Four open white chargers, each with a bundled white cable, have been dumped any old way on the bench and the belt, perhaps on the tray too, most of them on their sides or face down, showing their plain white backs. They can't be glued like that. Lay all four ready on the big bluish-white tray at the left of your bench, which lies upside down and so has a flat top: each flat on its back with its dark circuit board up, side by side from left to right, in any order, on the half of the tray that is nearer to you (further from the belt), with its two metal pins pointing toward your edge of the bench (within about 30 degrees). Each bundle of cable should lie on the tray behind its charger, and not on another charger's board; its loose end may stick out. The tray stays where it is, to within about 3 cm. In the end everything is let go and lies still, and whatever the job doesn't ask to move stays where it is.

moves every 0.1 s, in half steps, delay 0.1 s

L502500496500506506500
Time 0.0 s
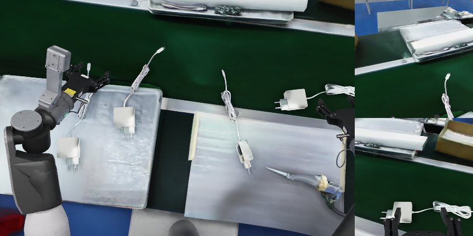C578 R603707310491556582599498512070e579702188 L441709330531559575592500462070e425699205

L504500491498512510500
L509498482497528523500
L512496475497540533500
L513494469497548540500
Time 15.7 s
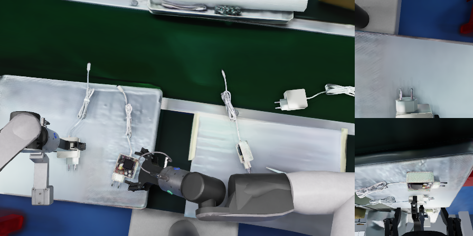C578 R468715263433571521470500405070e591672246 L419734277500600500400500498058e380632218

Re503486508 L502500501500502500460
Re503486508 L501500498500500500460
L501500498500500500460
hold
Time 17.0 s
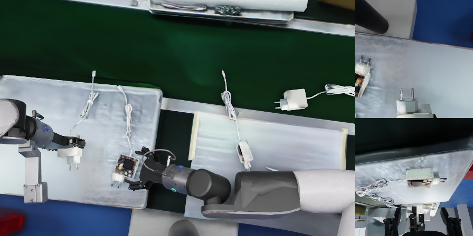C578 R469711264424563518470491405070e599668243 L428717278520598493403519488059e380631216

R558468543475514550500 L571426542486468445490
R565466548473514556500 L572432540486468445490
R568468551473516556500 L574442537484470444490
R568470551471516555500 L574450535484470444490
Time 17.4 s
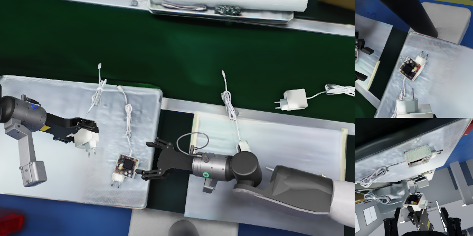C578 R477703270408535515472465410070e612667232 L442705284555583491420549466059e380632218

R565470548470514557500 L574452530481470445490
R564470550470516557500 L576448531480468444490
R563470547470516557500 L576444531480468442490
R562468545472514558500 L575444528482470443490
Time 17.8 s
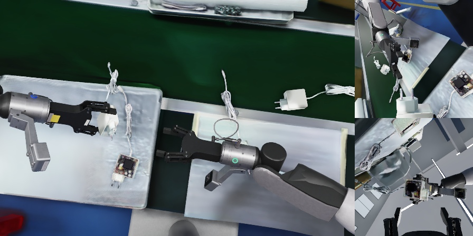C578 R489694279402497521486438423070e616670222 L459693291585552499456570444059e381633221

R551468545474512554500 L576442526482470443490
R538468544475512550500 L581440524480472442490
R508468538483508536500 L574446519481476447490
R486472533488506523500 L569450517483478452490
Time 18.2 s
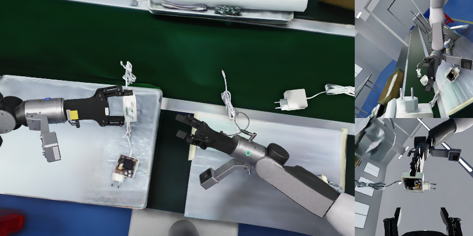C578 R498686289413464533508423437070e612677219 L476679298598511517505570428059e382636224

R476474522495502513500 L549464511488484465490
R475484514 L535476504492490477490
R486492507 L516488502496496490490
R496494505 L508494497
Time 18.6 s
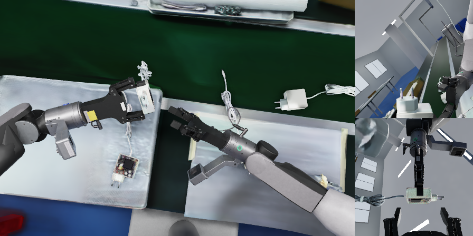C578 R494682292415460534512422439070e608680221 L482674301596495526523563426059e382638226

L502494501
L502494501
L502496501e500508496
L500496500e500508496
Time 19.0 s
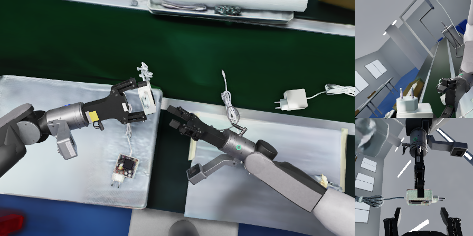C578 R494682292415460534512422439070e608680221 L483674300597495526523562425059e382638226

hold
hold
hold
hold
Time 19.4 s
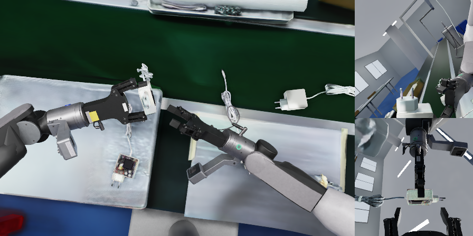C578 R494682292415460534512422439070e608680221 L483674300597494526523562425059e382639226

hold
hold
hold
hold
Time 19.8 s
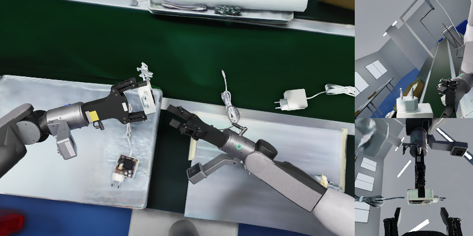C578 R494682292415460534512422439070e608680221 L483673300597494526523562425059e382639226

hold
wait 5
R488492504
R473484508499500502500
R463478511
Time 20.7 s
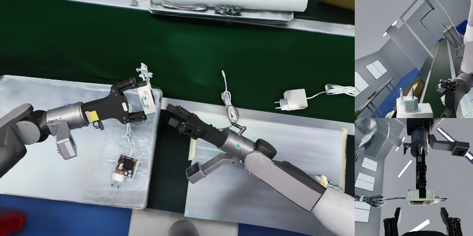C578 R492681293415461535511422439070e607680222 L483673300597494526523562425059e382639226

R458478513
R464480514
R470482509
R480488507
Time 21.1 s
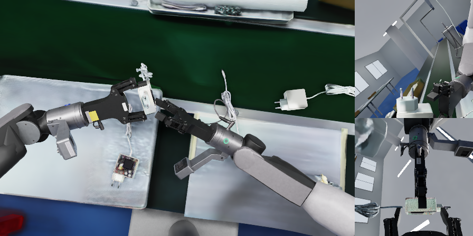C578 R484677296415460535512422439070e603682226 L483673300597494526523562425059e382639226

R487492505
R492496503
R497500503
R499500502499498502460
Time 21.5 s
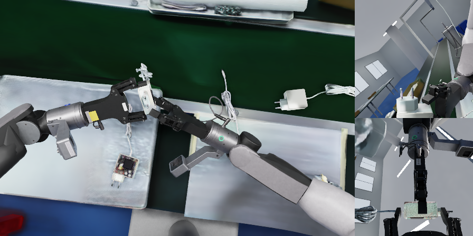C578 R482676297415460535512422439070e601682227 L483673300597494526523562425059e382639226

R500500500499498502460
R498498499500500500460
R500498500500500500460
R501500498500500500460
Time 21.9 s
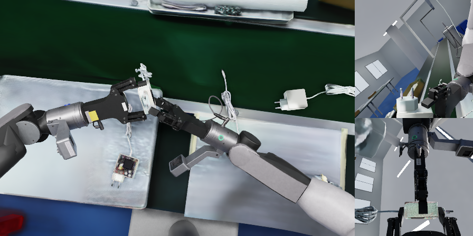C578 R482676297415459534513421439059e601683227 L483673301596494526524562425059e382639226

hold
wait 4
L500500500500500500514
L500500500500500500512
L494500498500500500510
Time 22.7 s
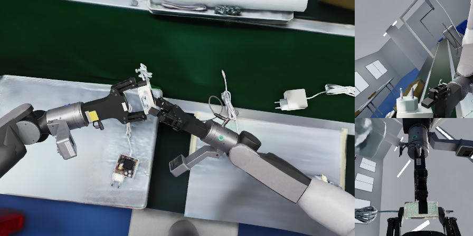C578 R482676297415460534513421439059e601682227 L483673300596494526524562425063e382639226

L488502497
R502502496501500498490 L471504497
R503506493502500494490 L456504497498496504500
R493516484509496482490 L447500513489490511500
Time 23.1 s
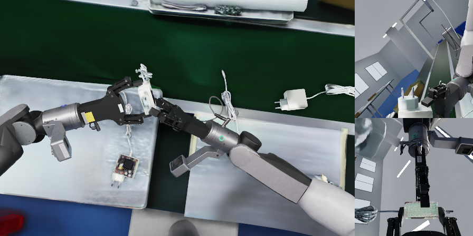C578 R483676296415460534512422439059e602682227 L480673299597494525523563426069e382638224

R482524475515494469490 L448492526483486515500
R459526468521490453490 L463474539475486518500
R442528463528488442490 L474460548468486521500
R431524457531486439490 L484444539468492515500
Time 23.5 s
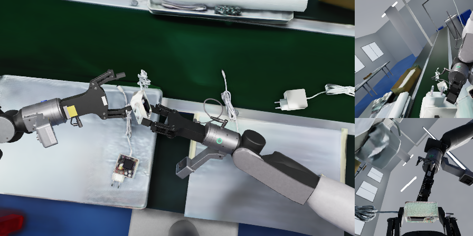C578 R477683292406481527494428430059e605677230 L471672305594511533523552418069e380632218

R426524453529484439490 L492438525469498507500
R426518459531484439490 L497458514475500503500
R425516461534484438490 L496468509485502500500
R426512459534484438490 L496486505493500501500
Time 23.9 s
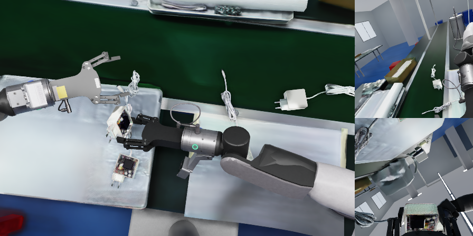C578 R464691284404522518474451417059e601668242 L470663309593522531522535409070e380630215

R425508456533484440490 L498494506
R424514458530484441490
R427522457530484443490
R441544465524488456490
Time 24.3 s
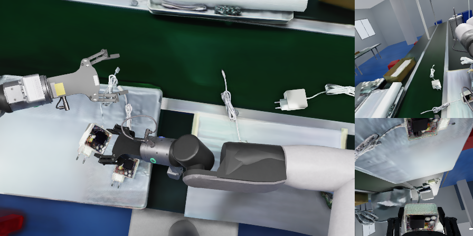C578 R450696276421558517467484407059e583660257 L469662310592523531522533408070e380630215

R454564470519492469490
R477586478509496482490
R488590478503498493490
R499590482
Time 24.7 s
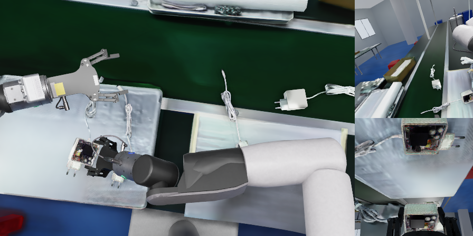C578 R443709270432570521471500404059e567659261 L469662310592523531522533408070e380630215

R498580484
R499568487
R498560488e496536483
R497552490e497534481
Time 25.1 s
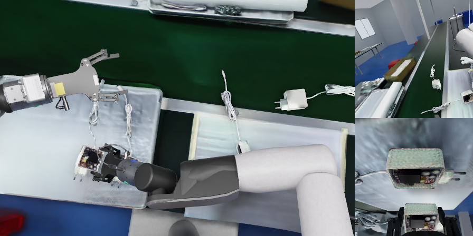C578 R442725268432571521471501404059e566665259 L469662310592523531522533408070e380630215

R500546489
R499532493
R499520497
R498510499500500500514
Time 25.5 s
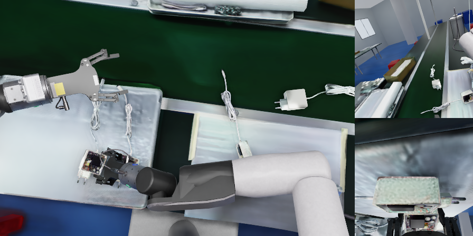C578 R442731266433571521471500404059e565669257 L469662310592523531522533408070e380630215

R500506500500500500513
R500504500500500500511e503512493
Re502510494
R501502503
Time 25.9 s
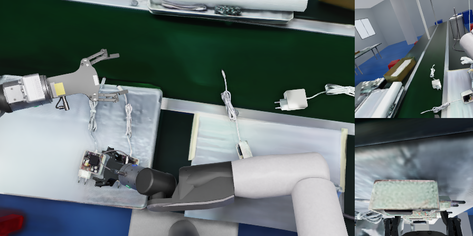C578 R442732265432571520471500404070e565670256 L469662310592523531522533408070e380630215

R502502505
R502502505
hold
hold
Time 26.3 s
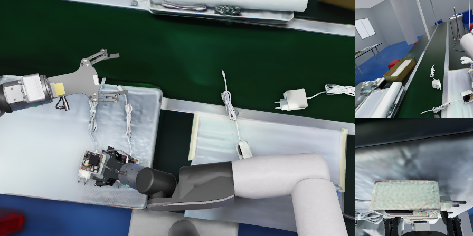C578 R442732266432571521471500404070e565670256 L469662310592523531522533408070e380630215

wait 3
R503492499
R505486498
R517460500499504502500
R529442503497508503500
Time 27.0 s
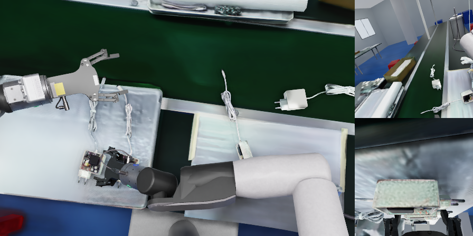C578 R443730266433571521470500405070e567670255 L469662310592523531522533408070e380630215

R553432517491524505500
R576432531488536508500
R600454541480550511500
R616472549476558512500e588540439
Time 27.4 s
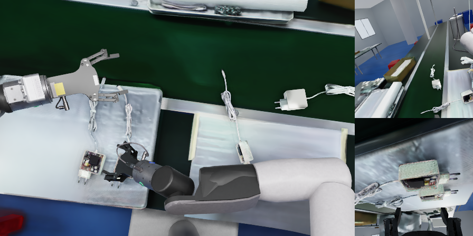C578 R458717272436570531448489415070e580673251 L469662310592523531522533408070e380630215

R624492551473564508500
R626498551470566509500
R626502551471564508500 L509510493498500499500
R631502555472566504500 L519520484496500500500
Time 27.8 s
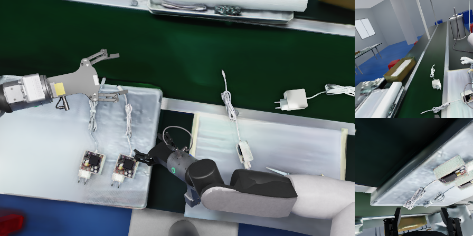C578 R484717283449575543417472451070e594677240 L470662310592523531523533409070e380630215

R630498553473566502500 L546548462490500504500
R629494550471566501500 L564566448486498507500
R629490550472566499500 L583580430482498508500
R630488553476566496500e540448512 L589586426480498507500
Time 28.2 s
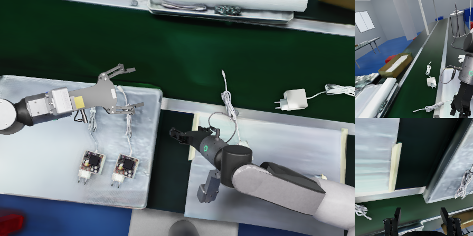C578 R507717291468583545406466495070e602675235 L479671303590528532524528407070e380630216

R632488554476568495500e553394539 L595590420478500506500
R637484560479566489500 L595588420478500506500
R641482562481566488500 L595588420480500507500
R638482558481568488500 L595586420480500507500
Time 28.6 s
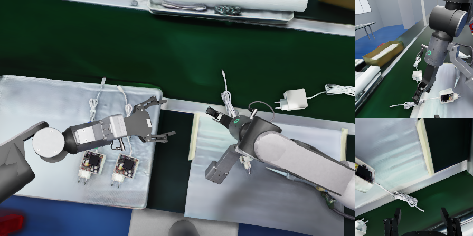C578 R532716300490592537415473545070e610659239 L496689290587538530526517405070e381635221

R637484556482568486500e512384529 L596586418478500506500
R636482558484568485500 L596586418478500506500
R635484555486570486500 L598584430481500505500
R631486549486570488500 L598578440483500504500e557614545
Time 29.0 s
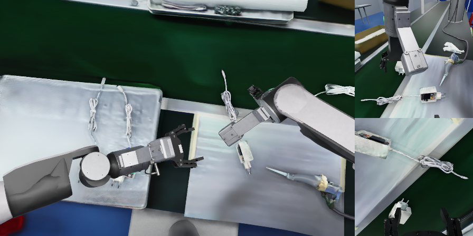C578 R562715310515597519452490587070e612638245 L517708275584548526528505404070e388652233

R620500545487560488500 L586570468488502502500e562606534
R609512540489554489500 L580560489492500499500
R577538523492536493500 L556542506
R554554516498520495500 L539526501
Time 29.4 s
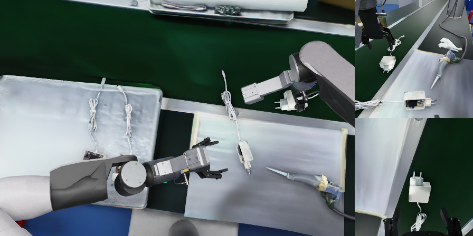C578 R583718317525597505486499599070e608632249 L532720272583550524527500404070e398667240

R526554504498508499500e487504512 L516514502
R514542497e487492512 L506508500
R508514501 L500504500
L501504498
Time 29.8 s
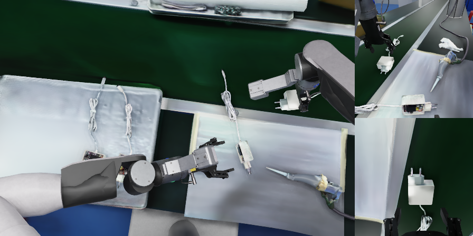C578 R587726318525597503490500599070e606632250 L534721272583550524527500404070e401670242

L501504498
hold
hold
hold
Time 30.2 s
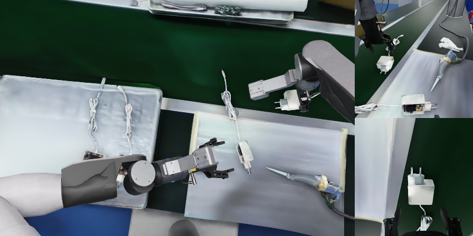C578 R587726318526597503490500599070e606632251 L534722272583550524527500404070e401671242

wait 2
L511508505
L520514508
R502516501 L530520510
R506534502e485498511 L536524512
R510550497e481504514 L539526511
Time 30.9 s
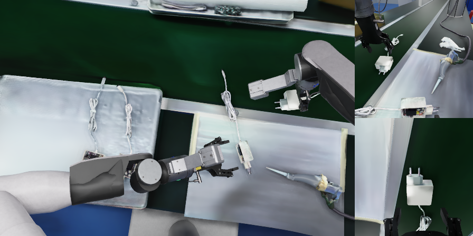C578 R587729318524597503490499599070e605633251 L539726274583550523527499404070e406675244

R519550501499502497500 L536526512
R515550500 L532524511
R512550496 L530522510
R510542496 L525516508
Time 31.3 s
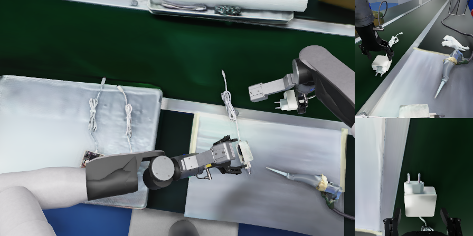C578 R590738319525597503491499600070e603635253 L546731276583550523527500404070e413679246

R510536497 L521512506
R507526499 L516508504
R504520500 L512506503
R500512500e490496509 L506502502
